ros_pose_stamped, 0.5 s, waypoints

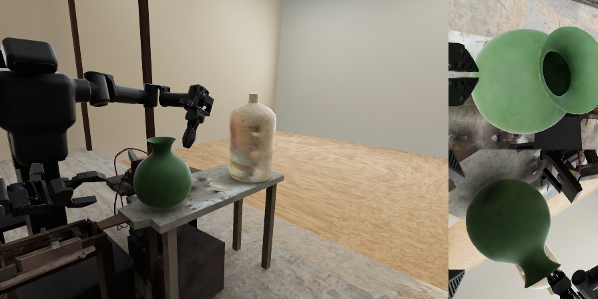R 332 102 175, -4 98 -21, 53 20 82, 108. L 286 511 259, 13 -46 -88, -99 -5 -12, 7. Camera 1243 -222 571, -67 69 -27, 72 70 2
right_pose: {position: {x: 0.3324, y: 0.1022, z: 0.1748}, orientation: {x: -0.205, y: -0.752, z: -0.598, w: 0.188}}
right_gripper: {position: 0.1076}
left_pose: {position: {x: 0.2863, y: 0.5111, z: 0.2589}, orientation: {x: 0.691, y: -0.679, z: 0.213, w: 0.124}}
left_gripper: {position: 0.0072}

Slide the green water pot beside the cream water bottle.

right_pose: {position: {x: 0.3743, y: 0.0388, z: 0.2746}, orientation: {x: -0.264, y: -0.768, z: -0.568, w: 0.138}}
right_gripper: {position: 0.1074}
left_pose: {position: {x: 0.2873, y: 0.4278, z: 0.3371}, orientation: {x: 0.675, y: -0.689, z: 0.252, w: 0.079}}
left_gripper: {position: 0.0555}
